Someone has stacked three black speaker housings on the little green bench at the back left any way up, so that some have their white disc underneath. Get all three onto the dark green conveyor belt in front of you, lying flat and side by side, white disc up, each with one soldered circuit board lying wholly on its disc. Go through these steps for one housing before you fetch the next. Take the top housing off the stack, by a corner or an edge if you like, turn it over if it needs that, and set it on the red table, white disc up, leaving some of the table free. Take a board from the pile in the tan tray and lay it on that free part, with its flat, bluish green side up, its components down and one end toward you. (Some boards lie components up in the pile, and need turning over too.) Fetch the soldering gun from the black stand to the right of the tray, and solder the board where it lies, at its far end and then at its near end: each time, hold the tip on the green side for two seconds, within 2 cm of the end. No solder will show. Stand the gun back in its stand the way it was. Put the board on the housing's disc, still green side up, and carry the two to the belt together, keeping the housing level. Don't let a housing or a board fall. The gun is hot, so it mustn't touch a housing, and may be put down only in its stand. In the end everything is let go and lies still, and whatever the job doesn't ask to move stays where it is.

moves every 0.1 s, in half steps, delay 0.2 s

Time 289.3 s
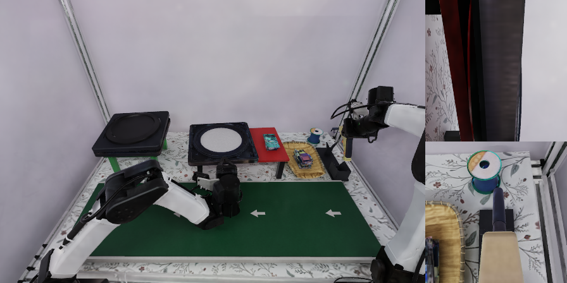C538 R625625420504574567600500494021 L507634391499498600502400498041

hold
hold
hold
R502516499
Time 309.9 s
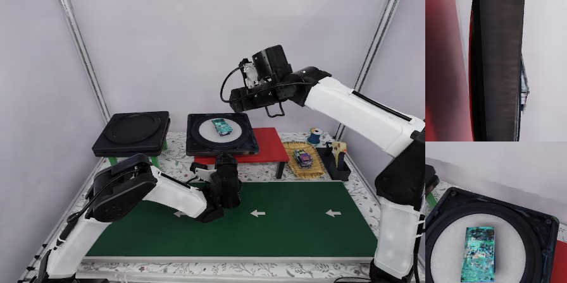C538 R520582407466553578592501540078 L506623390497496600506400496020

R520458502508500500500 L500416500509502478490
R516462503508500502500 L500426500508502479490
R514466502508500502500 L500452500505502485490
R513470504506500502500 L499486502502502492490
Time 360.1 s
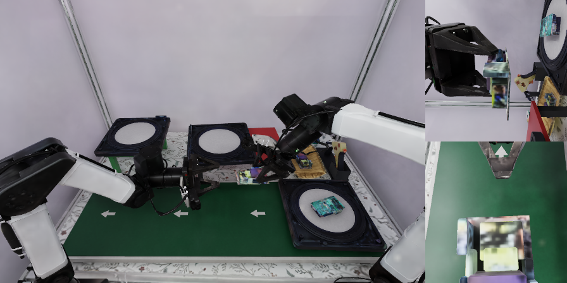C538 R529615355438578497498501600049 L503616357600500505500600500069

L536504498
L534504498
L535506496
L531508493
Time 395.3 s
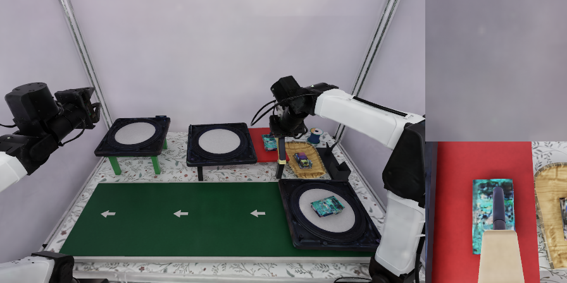C538 R555615406500583555600499502021 L414567392513501599501400501041

R494446525523498507490
R494448525521498506490
R494456525519500506490
R495468524515500505490
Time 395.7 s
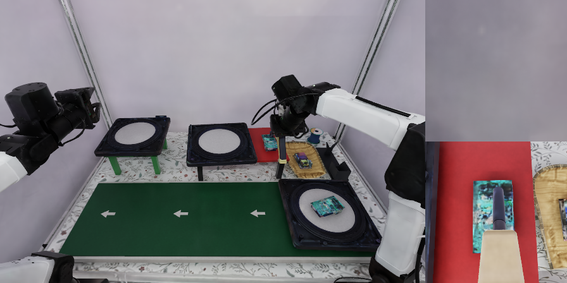C538 R555613405499582557600499503021 L414567392513501599501400501041

R496478522512500502490
R497484516508502500490
R499488510
R500492506
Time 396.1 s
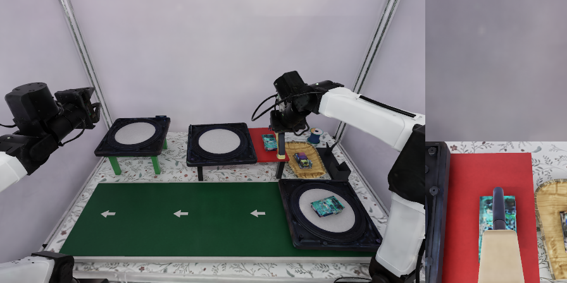C538 R554610407497579562600501504021 L414567392513501599501400501041

hold
R500506500
R500508500
R498508499
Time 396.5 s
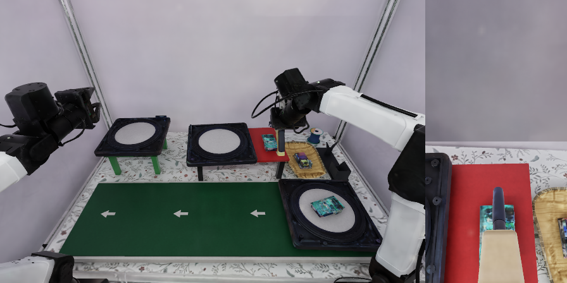C538 R555607409497577564600501503021 L414567392513501599501400501041

R498508499
R498508499
R498510499
R499510498
R498508499
R500508487
R501508475496500501490
R504506466
R505506456
R506502445495498503490
R503492440
R503490440
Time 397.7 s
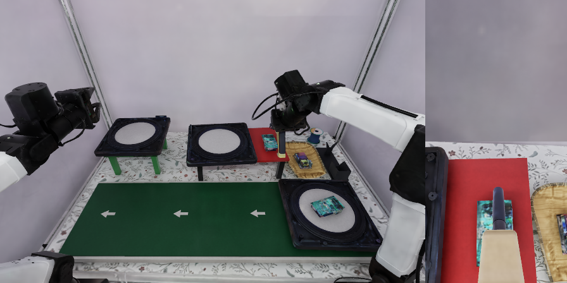C538 R555609407498578563600500503021 L414567392513501599501400501041

R501492440
R501500440495498503490
R501504440493498502490
R503508440491500502490
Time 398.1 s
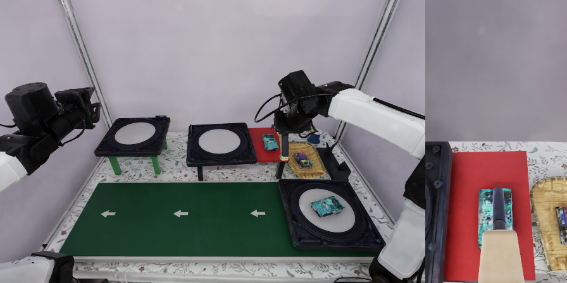C538 R555607401496577564600502504021 L414567392513501599501400501041

R504510439491500502490
R505512449492500500490
R505518456492500500490
R505524464490500497490
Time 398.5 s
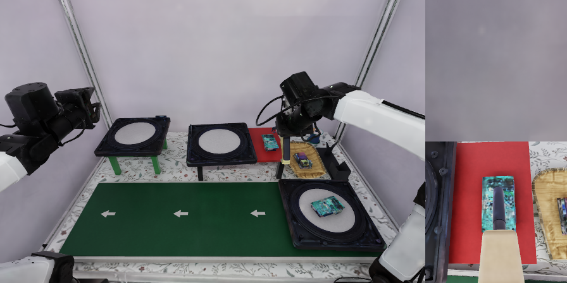C538 R555606396495578563600503504021 L414567392513501599501400501041

R505530464490500497490
R502530467489500497490
R503530470490500497490
R502528473490500497490
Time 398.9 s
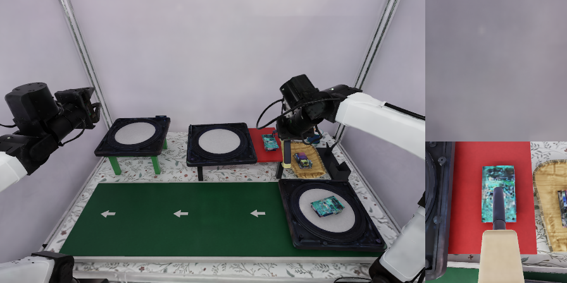C538 R555608393495579561600503504021 L414567392513501599501400501041

R504530474491500495490
R503524476493500496490
R502522478493500496490
R504520478492500498490
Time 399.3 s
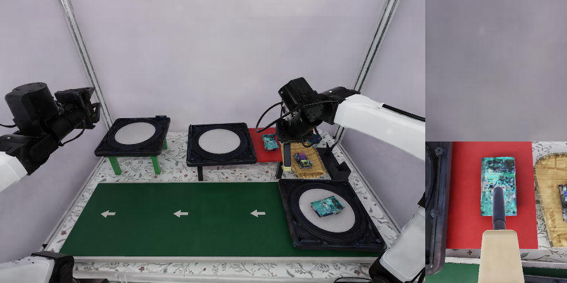C538 R555610392496580560600502504021 L414567392513501599501400501041

R504518480492500498490
R504518480492500498490
R504518480492500498490
R504518480494500498490
R503512484
R501502490
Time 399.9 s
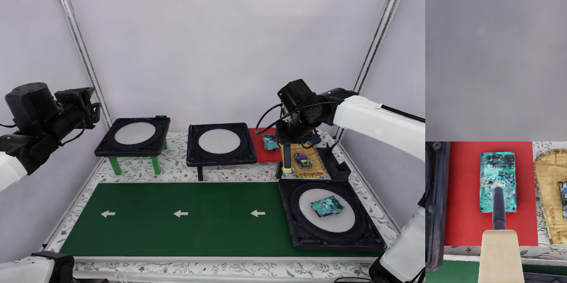C538 R555611391497581558600501504021 L414567392513501599501400501041

R501490496
R500488500
R500492500
hold
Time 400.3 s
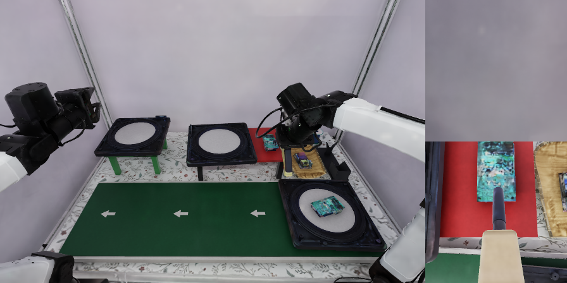C538 R555613389497582557600501504021 L414567392513501599501400501041

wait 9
R497506503498500499490
R497510503
R496514505497500497490
R496518505
R496522505495500496490
R496524507493500496490
R496526507493500496490
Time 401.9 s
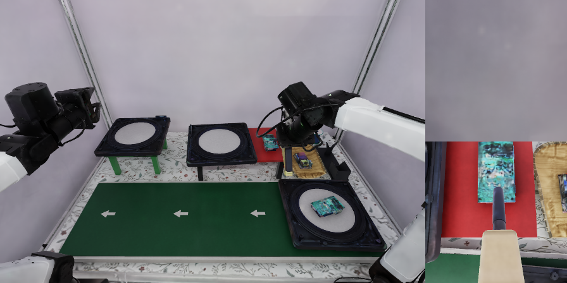C538 R555612389497582557600501504021 L414567392513501599501400501041

R496524507493500496490
R496518505
R499510504
R499508504
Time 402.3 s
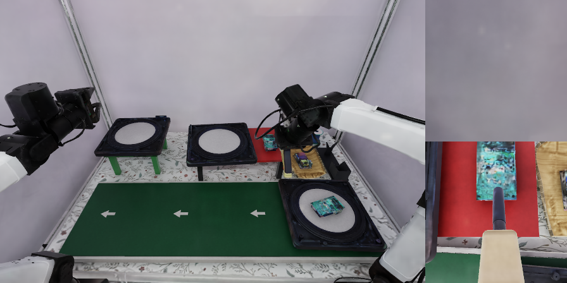C538 R555615390498583555600500504021 L414567392513501599501400501041

R499508504
R497508503
R497506503
R499506504
R499506502
R501506498
R501506498
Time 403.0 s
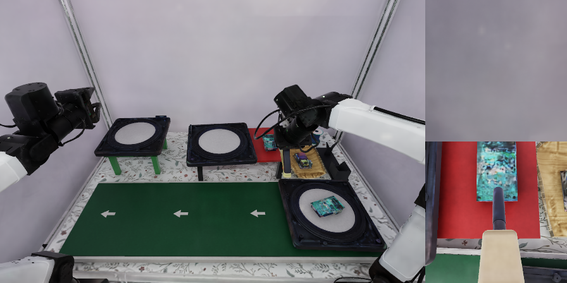C538 R555615390499583555600499504021 L414567392513501599501400501041

R501506498
R501506498
R501506498
R501504496
R501504496
R501504496
R501506496
R501504496
R501504498
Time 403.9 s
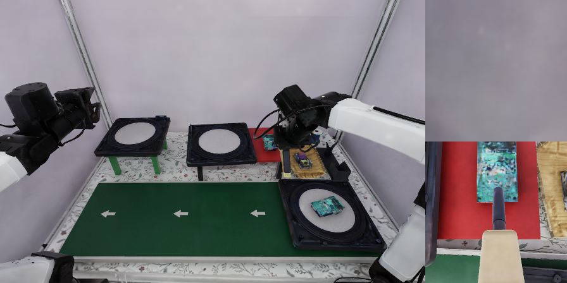C538 R555615391499583555600499504021 L414567392513501599501400501041

R501504498
R501504496
R501504498
R501504498
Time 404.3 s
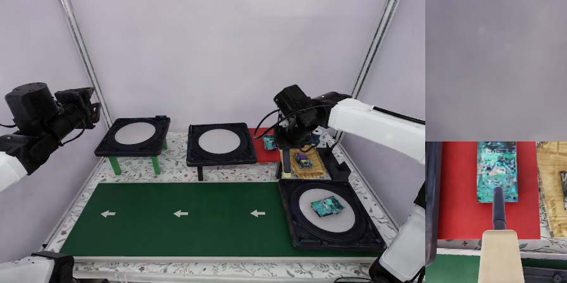C538 R555615391499583555600499504021 L414567392513501599501400501041

R501504498
R501504498
R501504498
R501504498
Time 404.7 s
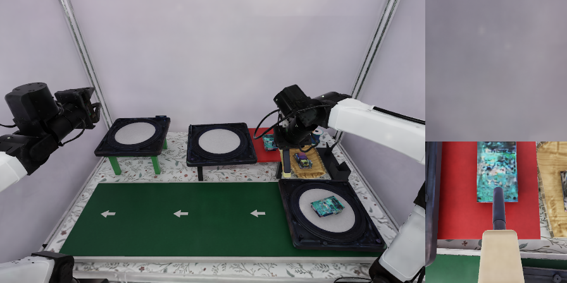C538 R555615391499583555600499504021 L414567392513501599501400501041

R501504498
R501504498
R501504498
R501504498
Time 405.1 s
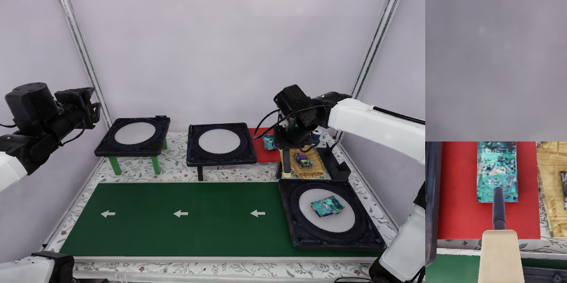C538 R555615391499583555600499504021 L414567392513501599501400501041

R501504498
R501504498
R501504498
R501504498
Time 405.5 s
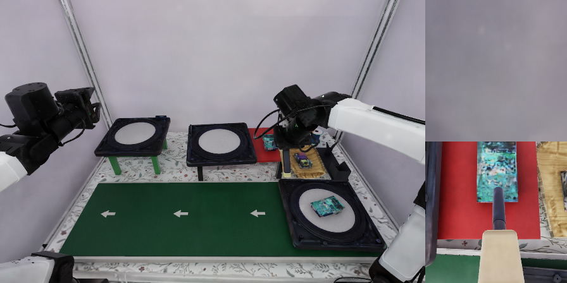C538 R555615391499583555600499504021 L414567392513501599501400501041

R501488502506500502490
R504472507512500502490
R505458512518500503490
R506444516525500506490
R506444516524500505490
R506444516524500505490
R504444516523500507490
R504444516523500507490
R504446516523500507490
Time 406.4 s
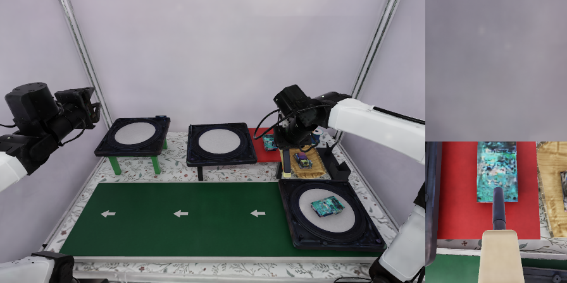C538 R555615391499583555600499504021 L414567392513501599501400501041

R502446515523500507490
R500452515521502506490
R499466516517502505490
R500486515510502501490
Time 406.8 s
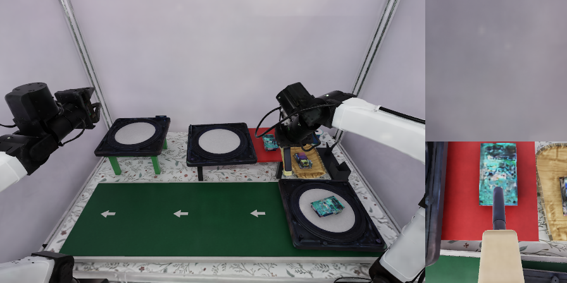C538 R555612390497581559600500505021 L414567392513501599501400501041

R499500510
R501506504
R499508502
R500508500
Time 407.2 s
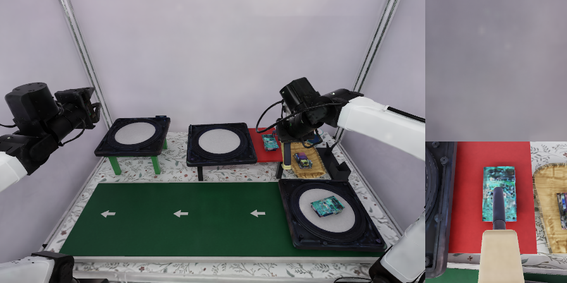C538 R555607392496577564600502505021 L414567392513501599501400501041

R500510500
R498510499
R498508499
R498506499
R498506499
R500506500
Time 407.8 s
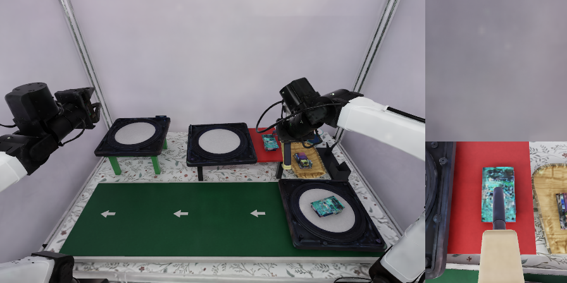C538 R555608392496577564600501504021 L414567392513501599501400501041

R500504500
hold
hold
hold
hold
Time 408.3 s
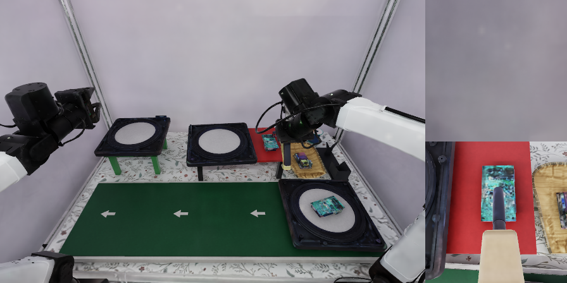C538 R555608393497577564600501504021 L414567392513501599501400501041

R514492508
R530482519
R553478531
R568474539
R575476537503498503490
R571484534503496503490
R557488527505492506490
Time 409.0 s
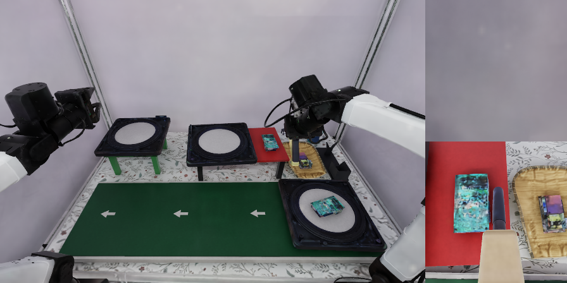C538 R565608397501578563600499500021 L414567392513501599501400501041

R556488529507492506490
R557492532507492506490
R554494529507492504490
R557496532507492504490
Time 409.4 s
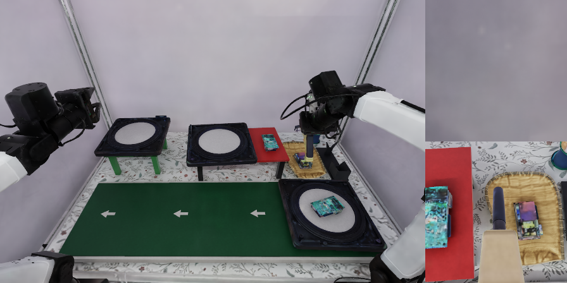C538 R578608402503578563600499497021 L414567392513501599501400501041

R557500534507490504490
R552500534507490504490
R558504538507492504490
R558504538507492504490
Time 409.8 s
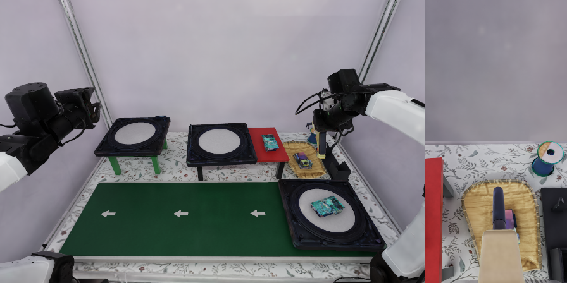C538 R591608406504577564600499495021 L414567392513501599501400501041

R552500536509490505490
R557494540509492505490
R558488542511490505490
R551484545513490504490
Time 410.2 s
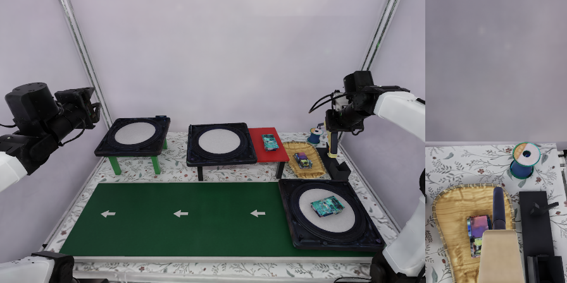C538 R603612410506578563600498493021 L414567392513501599501400501041

R557476548515492505490
R558468551518492503490
R550462550518490503490
R548478548518490503490
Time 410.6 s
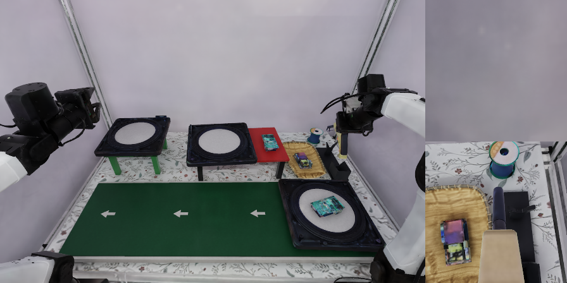C538 R615616413507579561600498491021 L414567392513501599501400501041

R538494541516490503490
R523496536516490503490
R508502529516490503490
R495506524513490504490
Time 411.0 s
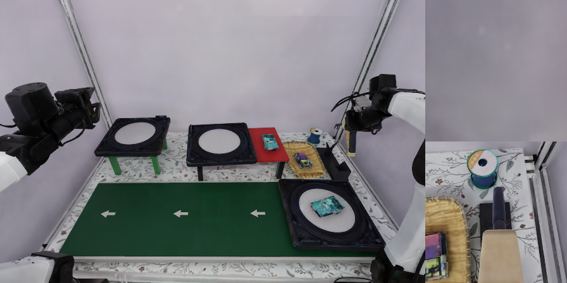C538 R625618417508578562599498490021 L414567392513501599501400501041

R489514517513490506490
R487512515511490505490
R490510514511490505490
R490502514511492505490
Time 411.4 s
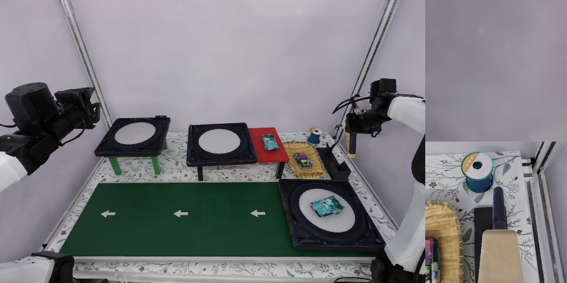C538 R626621419508577564599498490021 L414567392513501599501400501041

R492502514511492503490
R492504514509492505490
R490506514509492505490
R490504514509492505490
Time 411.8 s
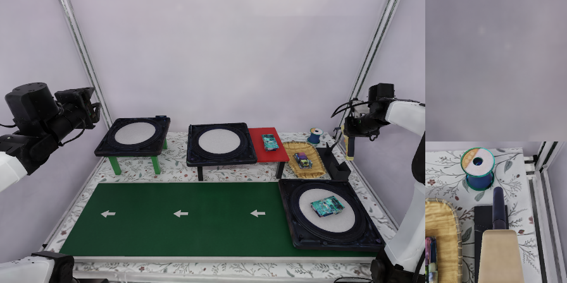C538 R626624419508576564600498491021 L414567392513501599501400501041

R490502512509492505490
R490496512509492505490
R490492512509492505490
R490490512509492505490
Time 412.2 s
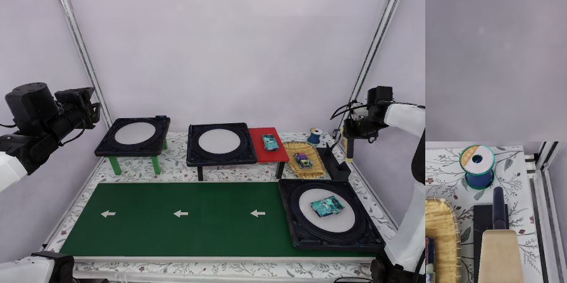C538 R626626419508576565600498491021 L414567392513501599501400501041

R489492509507492504490
R489494509507492506490
R489494507505494506490
R492494506505496504490
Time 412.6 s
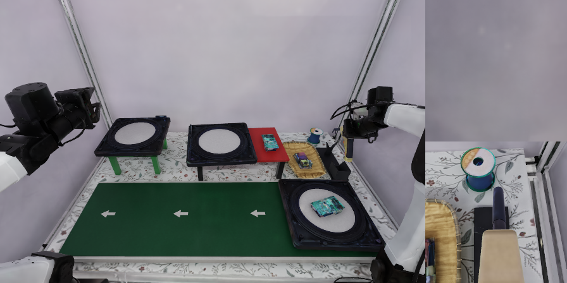C538 R626626420507575566600498492021 L414567392513501599501400501041

R497496503
hold
hold
hold
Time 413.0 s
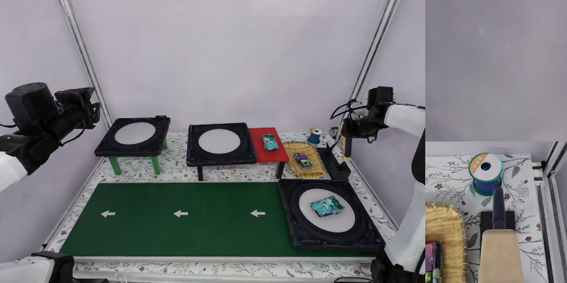C538 R625625421504574568600500494021 L414567392513501599501400501041

hold
R502512499
R502528499
R502542499
R502548501
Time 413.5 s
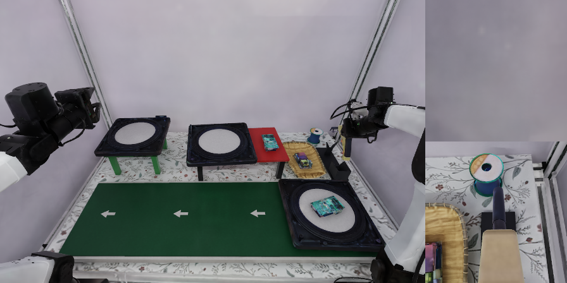C538 R625626421504573568600500494021 L414567392513501599501400501041

R505544506
R504544507
R504544507
R504544507
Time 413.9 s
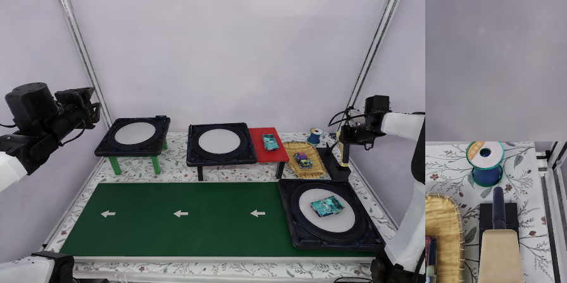C538 R625633420504574567600501494021 L414567392513501599501400501041

R504528507
R504524507
R504520507
R502524507
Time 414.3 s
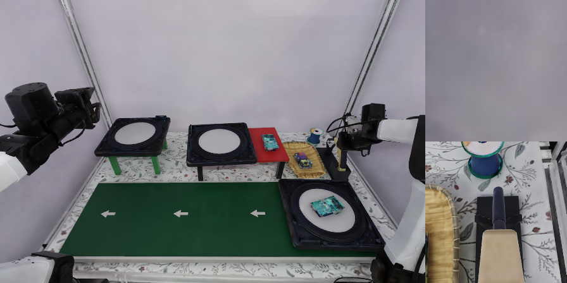C538 R625640420504574567600501494021 L414567392513501599501400501041

R501522504
R501522502
R501520502
R501520502
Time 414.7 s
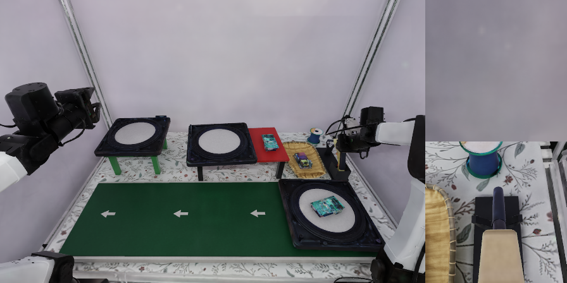C538 R625642420504574568600500494021 L414567392513501599501400501041

R501524502
R499524502
R499518502
R500512500
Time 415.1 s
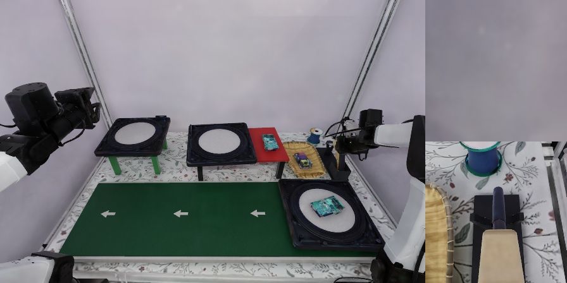C538 R625644421504573568600500494021 L414567392513501599501400501041

R500506500
R500506500
R500506500
R500506500
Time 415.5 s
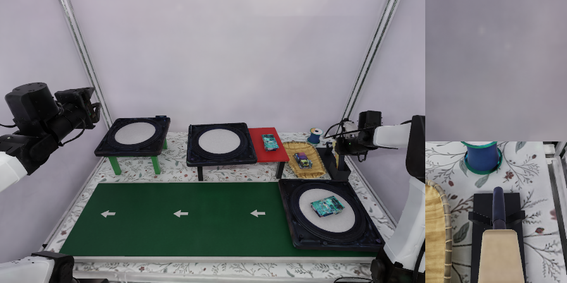C538 R625646421504573568600500494021 L414567392513501599501400501041

R500506500
R500506500
R500504500
hold
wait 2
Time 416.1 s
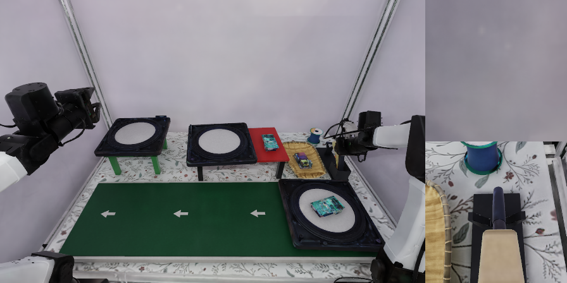C538 R625646421504573568600500494021 L414567392513501599501400501041

R501502498498500499538
R501502498498500499538
R501502498498500499534
R501504496
R501504496
R501504496
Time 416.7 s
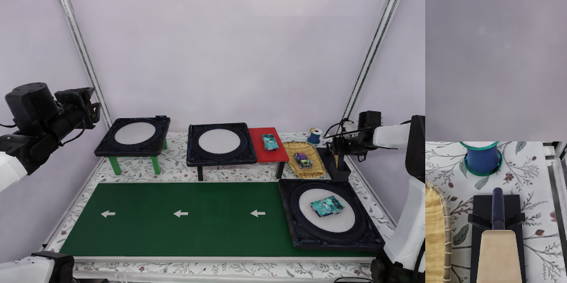C538 R625646421504573569600500494058 L414567392513501599501400501041

R499504498
R500486487
R498468479
R500444466
R497418460
R499396456
R499390454
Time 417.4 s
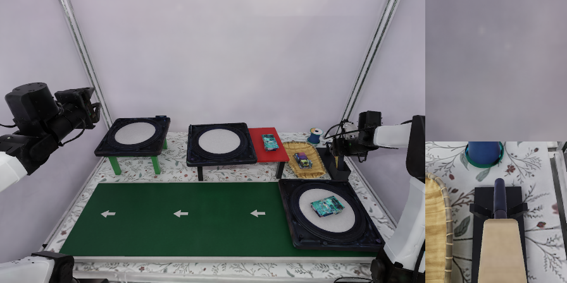C538 R625645419503575566600500494058 L414567392513501599501400501041

R491396453
R485402454
R455420463501498502500
R429436472502496501500
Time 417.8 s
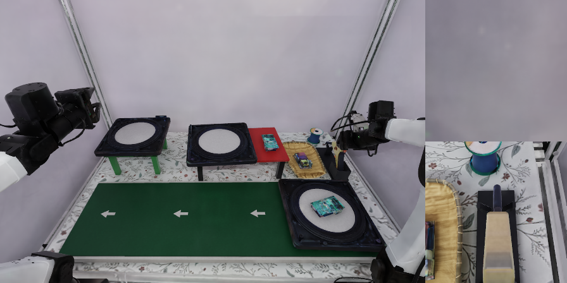C538 R624631412504574567600500494058 L414567392513501599501400501041

R428454483
R416466487501498502508
R418474488501502504508
R429478487501504504505
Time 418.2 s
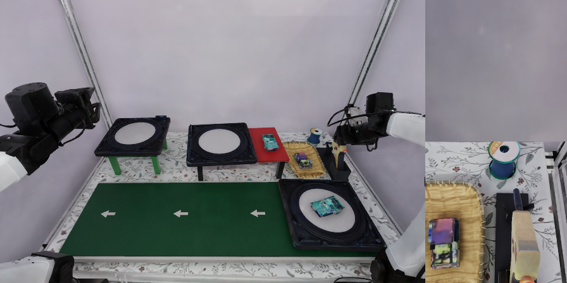C538 R616625410502573568600499498059 L414567392513501599501400501041

R420476487
R421478485503504503500
R429478485503506503500
R425478486503504503508
